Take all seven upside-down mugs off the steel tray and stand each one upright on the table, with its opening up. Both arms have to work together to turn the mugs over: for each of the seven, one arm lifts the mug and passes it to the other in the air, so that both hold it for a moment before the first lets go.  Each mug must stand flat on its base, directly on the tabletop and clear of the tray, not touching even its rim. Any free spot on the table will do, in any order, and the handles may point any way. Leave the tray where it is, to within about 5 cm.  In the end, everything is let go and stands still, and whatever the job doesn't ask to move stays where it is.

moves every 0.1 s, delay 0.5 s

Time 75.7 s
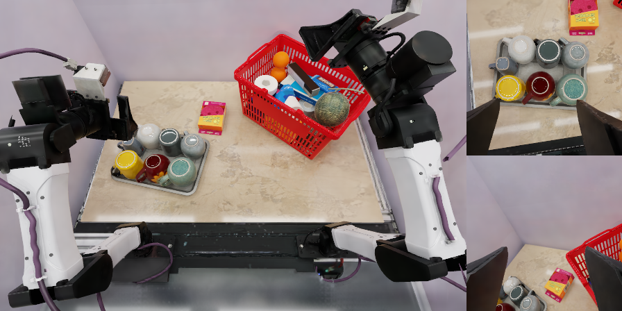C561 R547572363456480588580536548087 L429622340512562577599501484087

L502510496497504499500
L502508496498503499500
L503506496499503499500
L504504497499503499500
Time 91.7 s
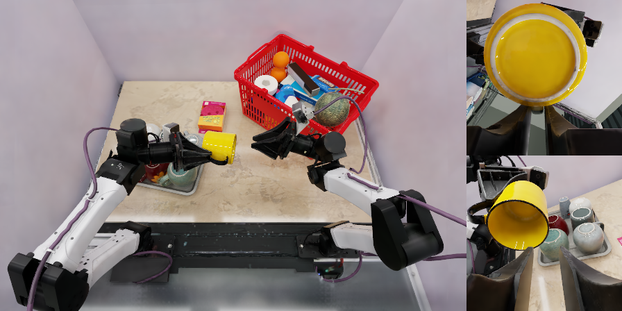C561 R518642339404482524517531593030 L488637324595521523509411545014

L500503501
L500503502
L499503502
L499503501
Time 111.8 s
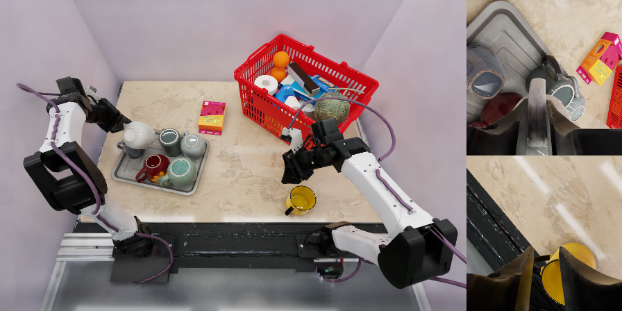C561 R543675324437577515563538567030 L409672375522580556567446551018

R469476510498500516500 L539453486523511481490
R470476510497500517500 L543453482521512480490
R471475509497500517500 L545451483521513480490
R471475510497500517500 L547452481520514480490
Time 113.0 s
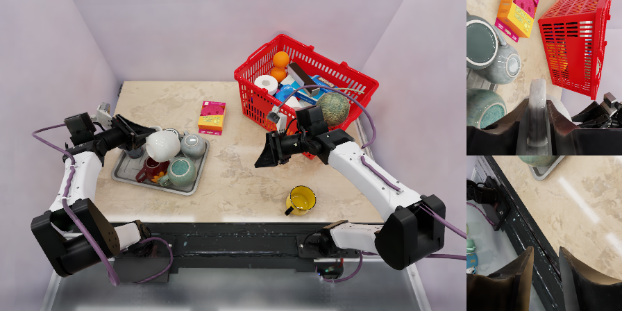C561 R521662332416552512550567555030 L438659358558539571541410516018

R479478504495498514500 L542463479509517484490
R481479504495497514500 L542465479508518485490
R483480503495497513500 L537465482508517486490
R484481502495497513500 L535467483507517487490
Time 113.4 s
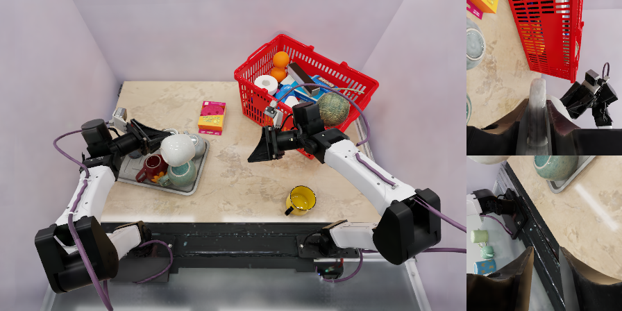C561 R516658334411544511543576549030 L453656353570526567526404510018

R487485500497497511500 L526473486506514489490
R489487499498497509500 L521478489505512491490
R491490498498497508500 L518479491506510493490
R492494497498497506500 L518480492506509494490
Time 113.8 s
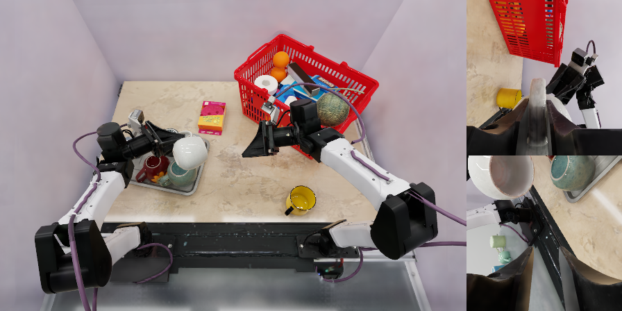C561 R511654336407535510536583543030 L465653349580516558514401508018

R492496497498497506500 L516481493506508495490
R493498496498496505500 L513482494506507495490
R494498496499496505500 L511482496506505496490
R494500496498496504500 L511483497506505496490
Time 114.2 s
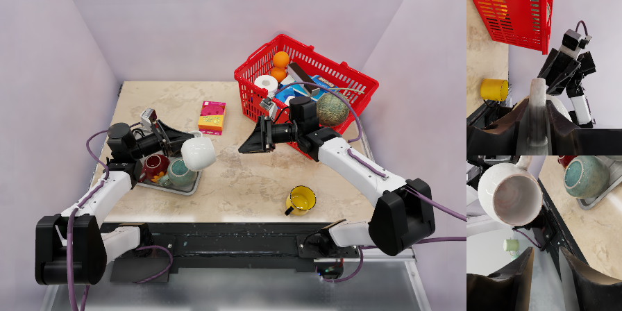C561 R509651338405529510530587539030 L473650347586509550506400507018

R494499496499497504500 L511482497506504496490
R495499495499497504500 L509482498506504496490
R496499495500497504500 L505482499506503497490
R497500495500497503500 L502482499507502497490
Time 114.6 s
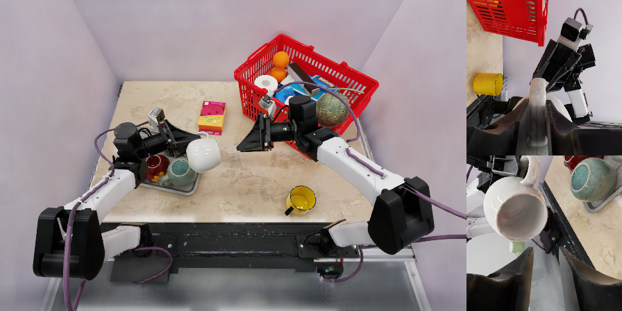C561 R507649338404526509527589537030 L478649346589507545504400508018

R497502495500496503500 L501481499507502497490
R497503495500496502500 L501481499507502497490
R498503495500497502500 L501481499507503497490
R499502496 L501482498507503497490
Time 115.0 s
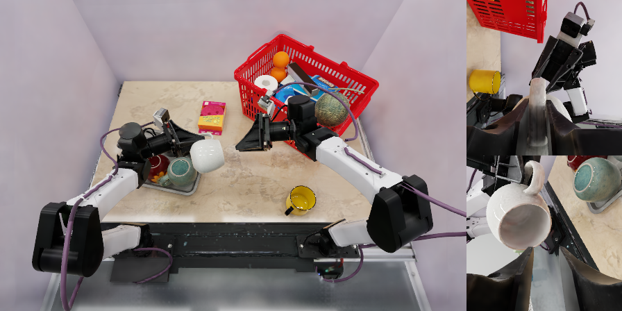C561 R506648338403525509526590536030 L481649345590507543503400509018

R500501498 L501485498506503498490
L501488498505502499490
L501491499504502500490
L501494500
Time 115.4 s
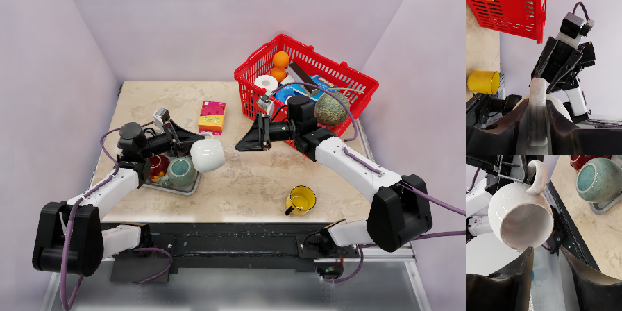C561 R506648338403523507524590536030 L481649346590506543502400509018

L500497500
hold
hold
L500502501
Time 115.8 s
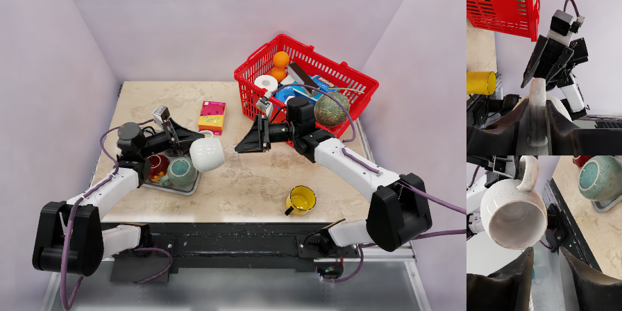C561 R506649337403522506522590537030 L481646345591502542500400504018

L500502501
L500502501
hold
hold
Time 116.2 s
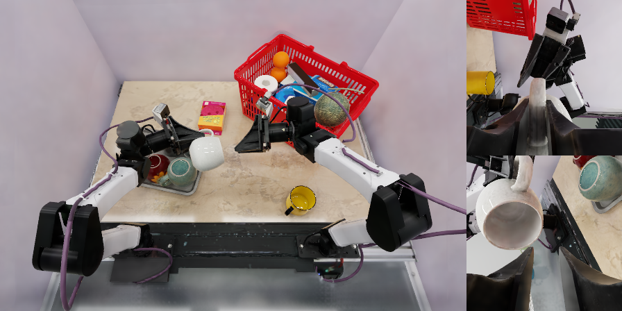C561 R506649337403522506522590537030 L481644345591501541500400502018

hold
hold
hold
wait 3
R494500500500499500516
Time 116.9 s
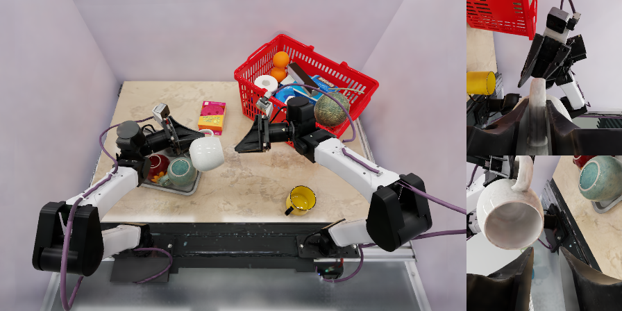C561 R506649337403522506522590537030 L481644345591501541501400502018

R488500500501498500516
R478501500501496500511
R471502503502495500500
R469500505503497501500
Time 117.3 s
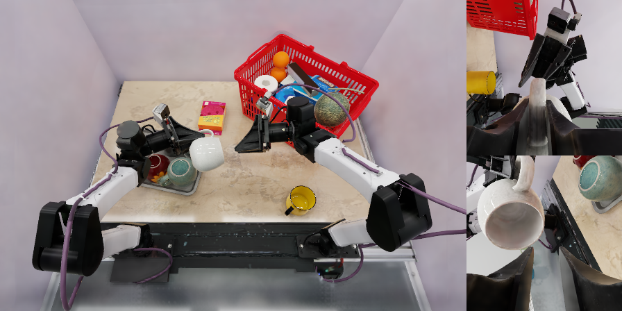C561 R506649337403522506522590537030 L481645345591502541501400502018

R472497507505500502500
R477494506505502503500
R483492509505502503500
R485493509505502503500
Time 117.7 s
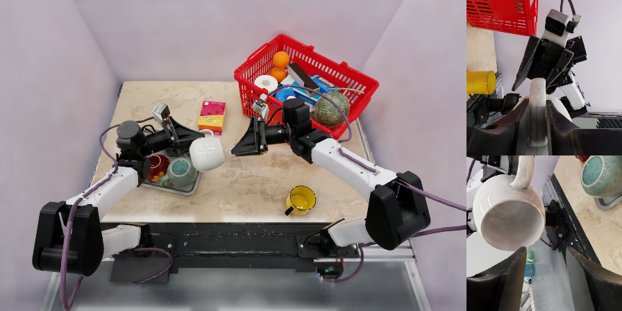C561 R502651335403523501522591536046 L481645345591502541501400502018

R486495509504502502500
R486494508504502502500
R485493508504502503500
R486493508505502503500
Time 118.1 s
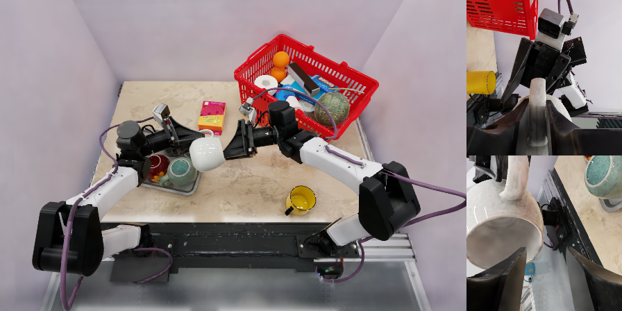C561 R495653333403524498521591536046 L481645345591502541501400502018

R485493508505502503500
R487492508505502503500
R490492509504502503500
R493491510504502503500
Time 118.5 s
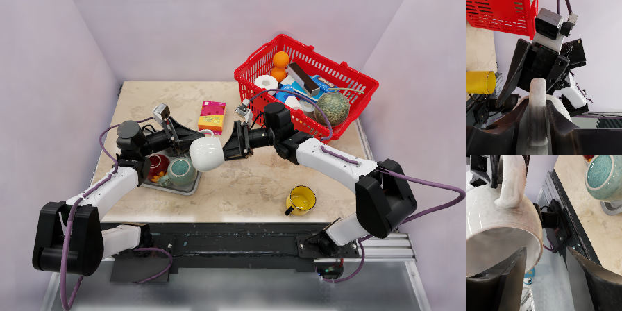C561 R492654333403524498522591535046 L481645345591502541501400502018

R494491509504501502500
R494491509504501502500
R494491509504501502500
R496492507503501502500
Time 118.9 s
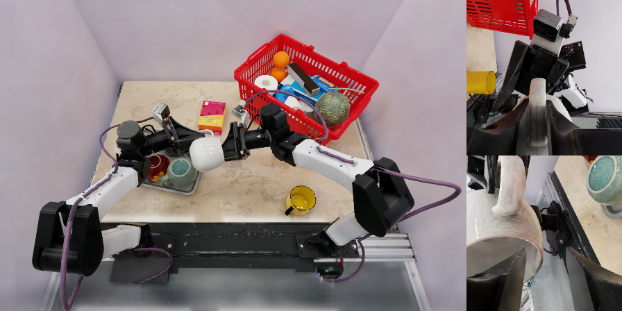C561 R490655333403524499522591536046 L481645345591502541501400502018

R497495504503501502500
R499497502
R499498501
hold
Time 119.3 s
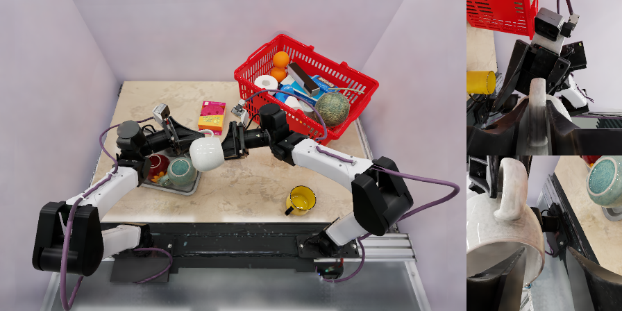C561 R489654334403523500522591536046 L481645345591502541501400502018

hold
hold
hold
R500501499499500499460
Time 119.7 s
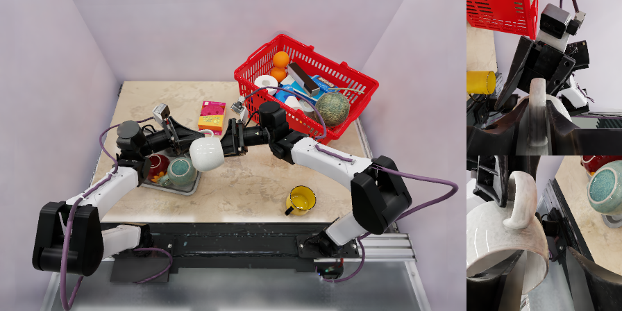C561 R488653335402522501520590539046 L481645345591502541501400502018

R500501499499500499460
R501501499499500499468
R501500499499500500493
R501501499499500500494
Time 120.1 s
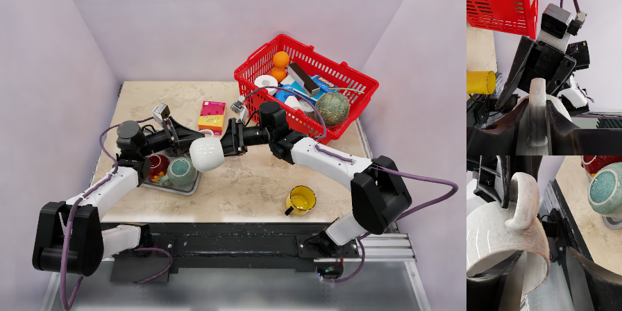C561 R488652335402521501520590539046 L481645345591502541501400502018

R501501499499500500494
hold
hold
hold
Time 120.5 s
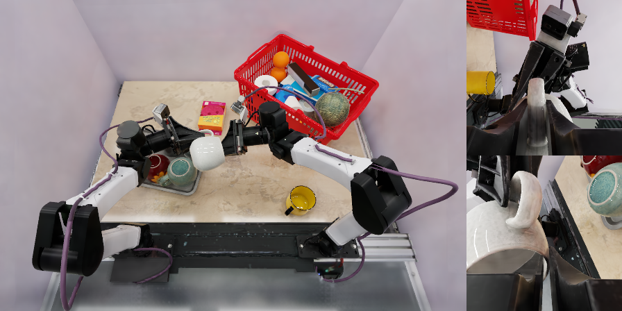C561 R488653335402522501520589540007 L481645345591502541501400503017

hold
L500500500500500500520
L500500500500500500520
L499500500500500500518
hold
R499496500
R499496500
R499496500
R508496503 L490501500
R517496505 L481501500
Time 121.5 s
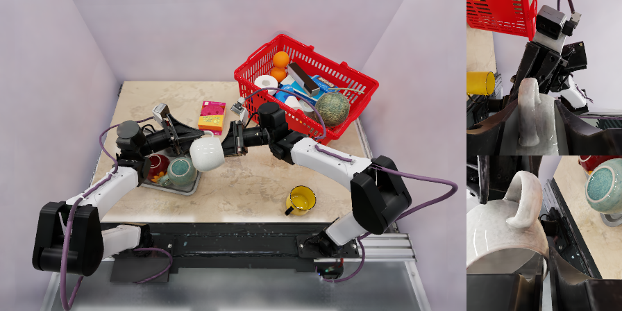C561 R488654335403523502522590538007 L481644345591501541500400502036

R525499505506500496494 L469503501500496502500
R532502503510501491494 L460504503501492504500
R533506496513501485494 L462509507503488509500
R532508490515501481494 L467516510503486514500
R531509488517500478494 L473526517499487518500
R532510488518499477494 L473531524496486521500
R532510488517498476494 L470536530492487524500
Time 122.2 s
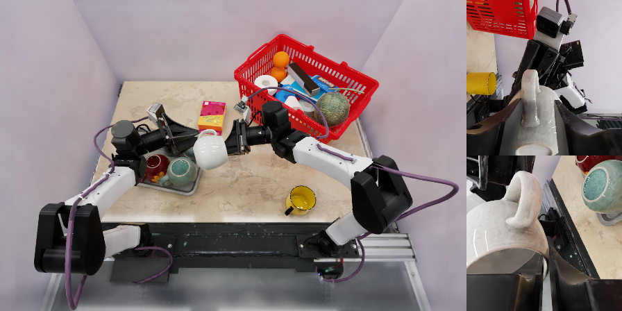C561 R492655337403524503523590538007 L476644347590502544501400503036

R533510488516497476494 L467541533489487526500
R532510486515495476494 L467548533484489527500
R532510485514494475494 L467552529481490527500
R532510485513494475494 L467551526479491527500
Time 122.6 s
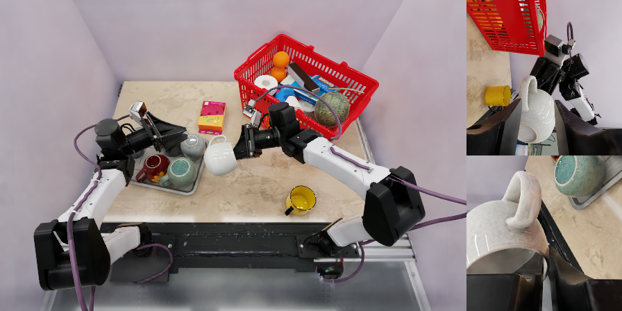C561 R500660335409541508539580545007 L466644350583508555512401497036

R533508486512495475494 L467549523479492526500
R534507487511495475494 L467547521478493526500
R534506488510495474494 L468546518477493526500
R533505489510496474494 L469544515476494525500
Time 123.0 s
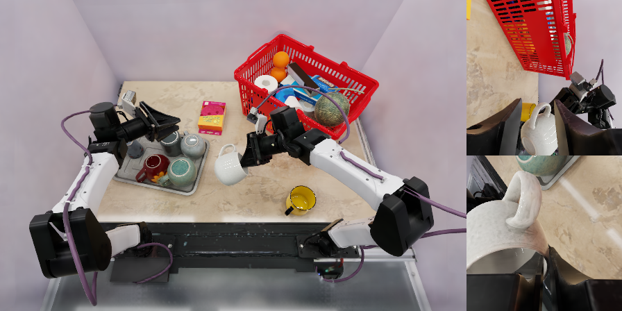C561 R509666331421560512556563554007 L458649361572527564534406503036

R533505490509496474494 L469542513475494525500
R533505491509497474494 L473541509474495524500
R534503492509497473494 L476540506473496524500
R533503494509498473494 L478540502473497523500
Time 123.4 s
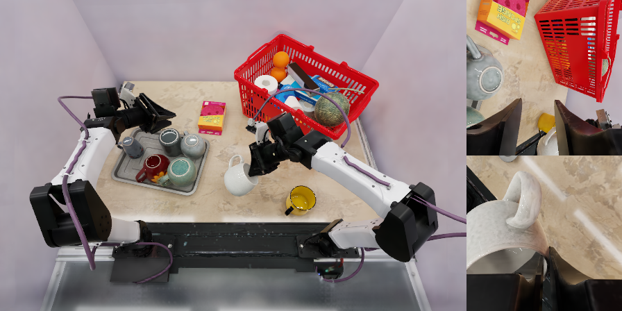C561 R517672327438577515567543560007 L450657372557552564554418519036

R532502495509498472494 L477538500472497523500
R531503497509498472494 L478537496472497524500
R530504498509498471494 L479536494471497524500
R528506499509499470494 L481536490471497524500
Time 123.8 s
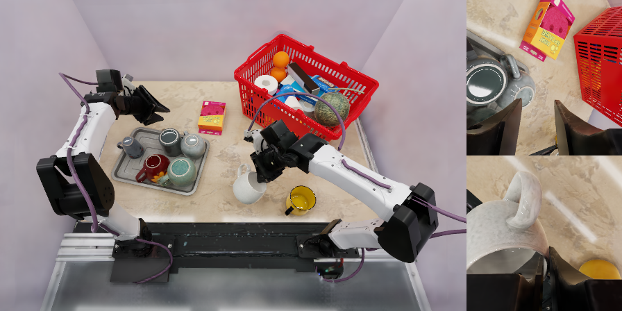C561 R525678323457589518574523564007 L442664382539573557568436536036

R528506500509499471494 L482534487471497523500
R524501501508500477494 L485529481476498518500
R521501503507501483494 L487526478479499514500
R519501503505501486494 L489523476483499510500
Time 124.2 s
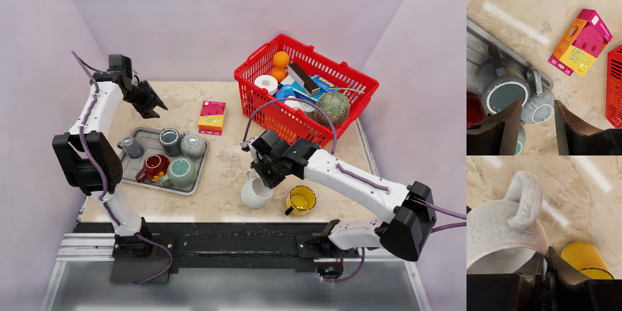C561 R530680321477594524574501567007 L436670389520588544577458548036

R518504502504501488494 L490519482486499508500
R518507501503500488494 L493520485487500507500
R517508500502500489494 L494521487488500507500
R517509500502499488494 L496521487488500506500
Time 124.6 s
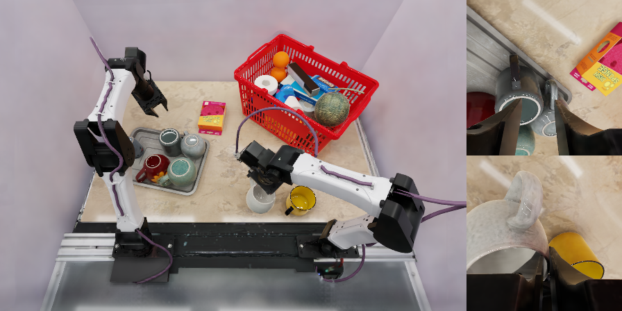C561 R533684319495596529571483568007 L434677392503596529581481555036

R517509499502499489494 L496520486488500506500
R517507499502499489494 L496517487489500505500
R517503499502499490494 L496514486490500504500
R516500500502499490494 L496512485491500504500
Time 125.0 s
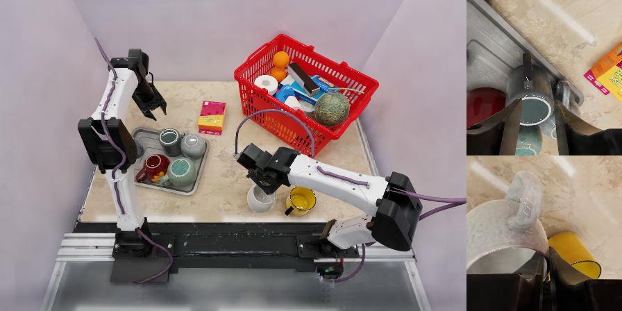C561 R534686320499595532571478567007 L431679391497597523582489557036

R516499500502499491494 L497511486492500503500
R516500500501499491494 L497511486492500503500
R517500499501499490494 L498511486492500503500
R516500499500499491494 L498511487492500502500
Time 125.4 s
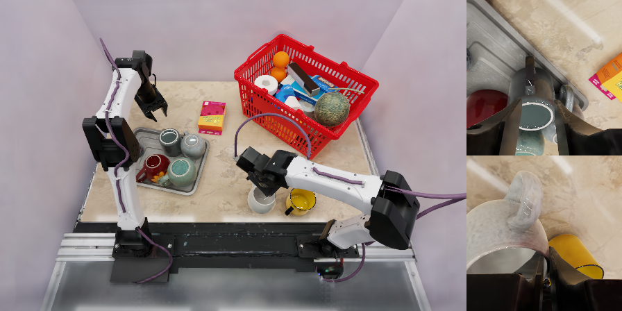C561 R534689320501595532571476567007 L431681391494598520582493557036

R514500498500499492494 L499510489493500502500
R511500497499499494494 L499509492495500501500
R507500498499499496494 L499505496
R503500499 L500501498
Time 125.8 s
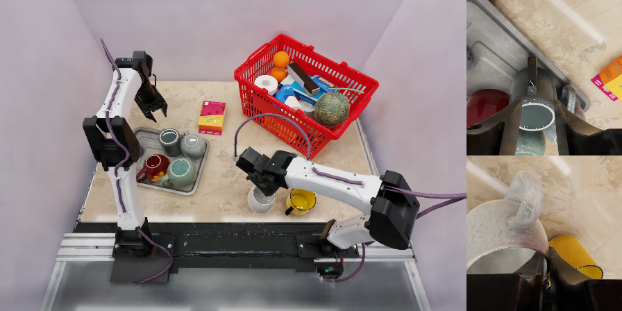C561 R534688320502594534571475566007 L431682390493598518582495557036

hold
hold
R498499500
R498499500
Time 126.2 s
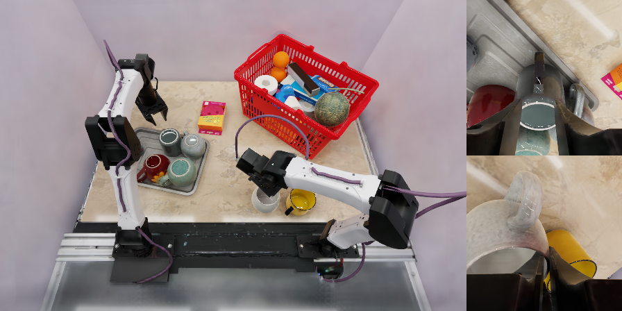C561 R538689320508594534569470566007 L430684388491599512582500557036

R498499500 L500498501
R498499500 L500498501
R498499501 L500498501
R498499501 L500498501
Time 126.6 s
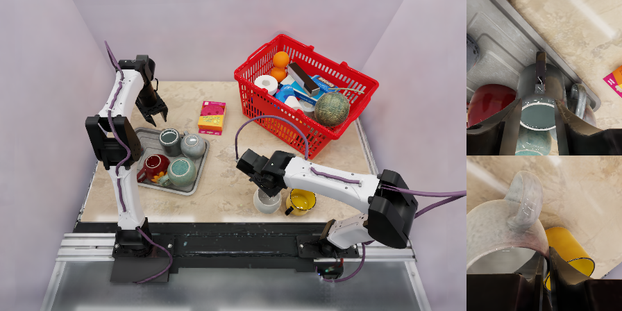C561 R538689320510594533568469567007 L430685387491599511582501557036

L500498501
R498499501 L500498501
L500498501
L500498501
L500498502
L500498502
L500498501
R499506500501500502494 L501505501501500500515
R499512499503500502494 L502512501502500500515
R499516499503500502494 L502520500502500500511
R501518498503500501494 L503518502504500500500
R501515499503501501494 L503511507506500500500
R501510501503501501494 L503500510508500500500
R501509501503501501494 L502497511508500500500
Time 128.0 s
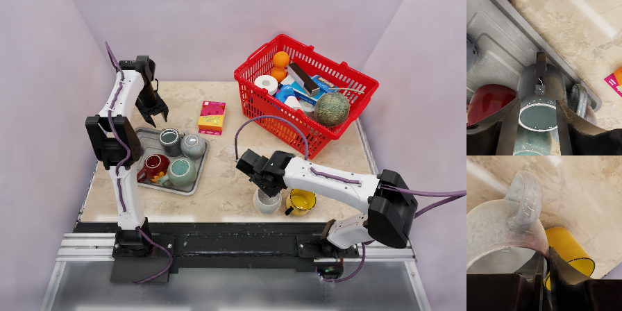C561 R538689320509594534568469567007 L430686387491599510582501557045

R502508501503502501494 L501497509507500500500
R503509501 L501498507505500500500
R503509500 L501499506504500500500
R503508500 L501500505504500500500
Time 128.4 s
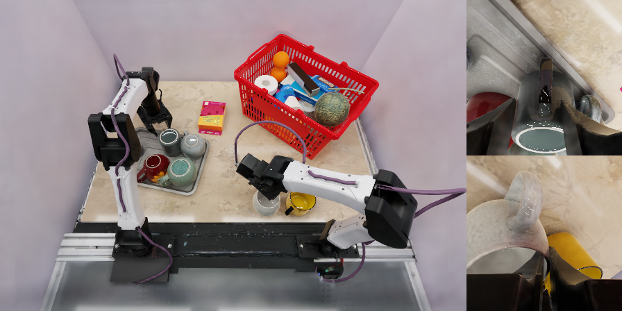C561 R538693319508594534567469567007 L431696384491599507582504557051

R503509500 L501502503503500500500
R504509500 L501503502
R504508500 L501499504503500500500
R504507500 L501496505504500500500
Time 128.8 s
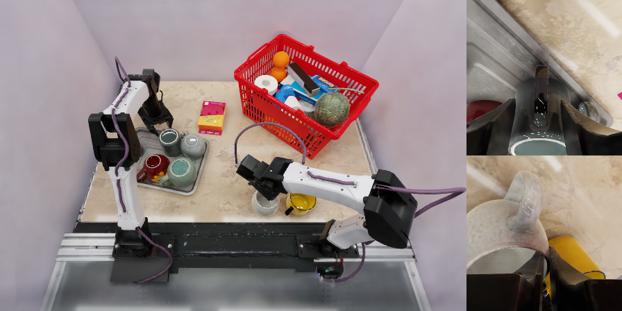C561 R537694319507593535568470567007 L431698386491599510582502557051

R504506500 L501494504503500500500
R504506500 L501494503
R504506500 L501493503
R504506500 L501493503
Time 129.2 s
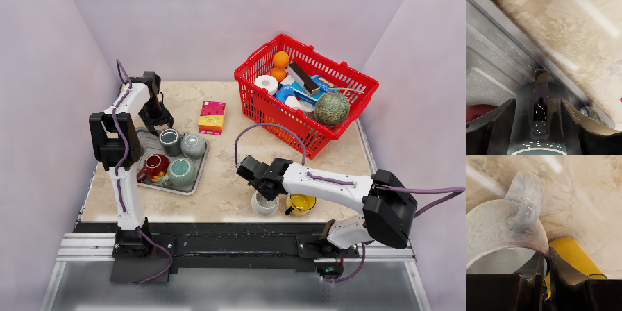C561 R537695319506593536568470567007 L431701386491599510582502557051

R504506500 L501493503
R504506500 L501494503
R504506500 L501494503
R504506500 L500495502
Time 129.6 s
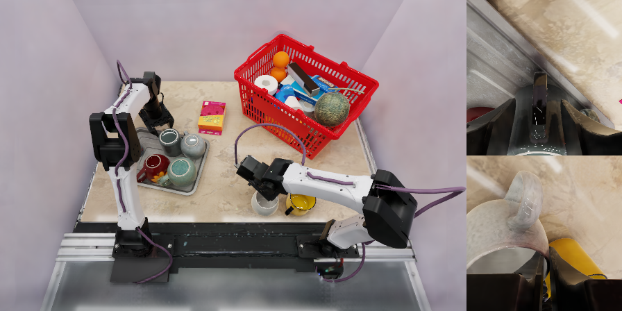C561 R537695319506593536568470567007 L431701386491599511582501557051

R504506500 L500496502
R504506500 L500498502
R504506500
R504506500
R504506500
